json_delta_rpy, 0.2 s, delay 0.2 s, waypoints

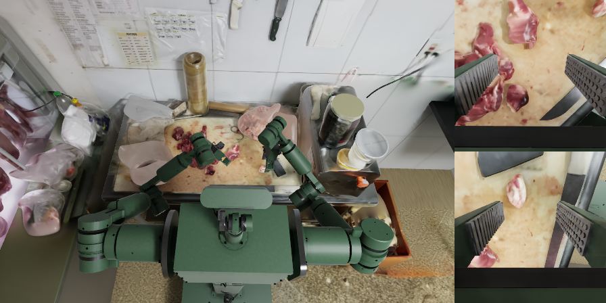R 456 -174 136, 1 1 -100, -99 -11 -1, 62. L 490 40 140, 29 -28 -92, -70 -72 -1, 77. Camera -181 28 1309, 52 -1 -86, 1 -100 2

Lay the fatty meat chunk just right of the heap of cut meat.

{"right": {"position": {"x": -0.7, "y": 0.4, "z": 0.7}, "rotation": {"roll": 0.0, "pitch": 0.1, "yaw": 0.2}, "grip": 0.75}, "left": {"position": {"x": -8.4, "y": 5.1, "z": 4.2}, "rotation": {"roll": -0.2, "pitch": -0.2, "yaw": -0.1}, "grip": 0.93}}
